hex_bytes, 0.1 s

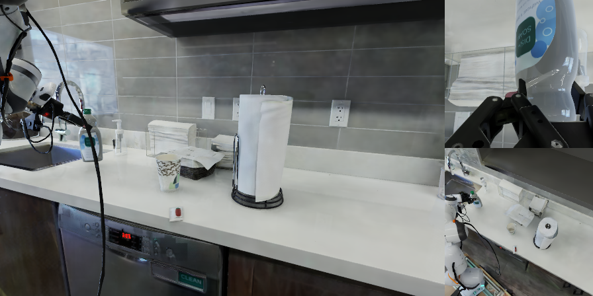R -573 138 926, 53 57 62, -77 2 64, 49. Camera 312, 1 22 97, 100 -3 0

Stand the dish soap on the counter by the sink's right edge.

82B8208217DB8047ECE57
